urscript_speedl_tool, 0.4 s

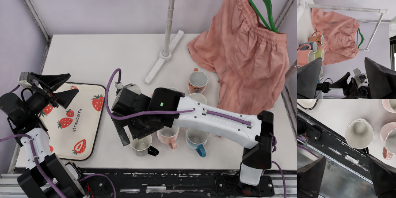R -60 729 289, -35 90 27, 85 18 49, 83. L -281 679 451, 58 1 81, 0 -100 1, 83. Camera 948, -2 87 50, 100 3 0

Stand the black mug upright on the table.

speedl(in_tool([-0.002, 0.002, 0.004, -0.01, 0.00, 0.00]), a=5) # right
rq_move(0) # right
speedl(in_tool([0.000, 0.000, 0.000, 0.00, 0.00, 0.00]), a=5) # left
rq_move(0) # left
